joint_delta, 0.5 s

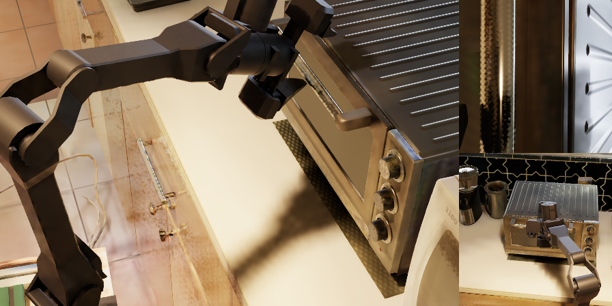R joints 30 84 68 -10 2 -80, 405 223 262, 79 41 -45, 46 6 88, 85. Camera 73 -652 902, 17 73 -67, 97 -23 0

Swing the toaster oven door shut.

R520412484430515504499
